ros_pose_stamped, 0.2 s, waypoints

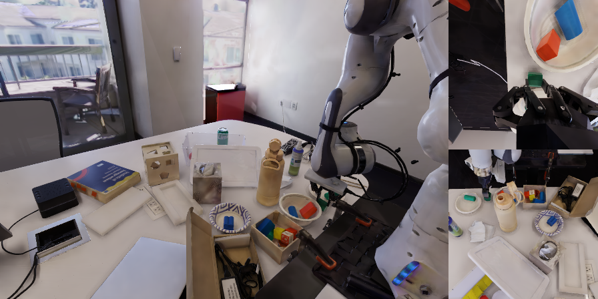R 309 -258 45, 1 -11 -99, 100 10 0, 39. Camera 36 535 641, 66 -59 -46, -66 -75 4
pose: {position: {x: 0.3088, y: -0.2582, z: 0.0448}, orientation: {x: 0.671, y: 0.740, z: -0.035, w: 0.040}}
gripper: {position: 0.0387}

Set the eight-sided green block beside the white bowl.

pose: {position: {x: 0.3085, y: -0.2581, z: 0.0448}, orientation: {x: 0.672, y: 0.739, z: -0.034, w: 0.040}}
gripper: {position: 0.0521}
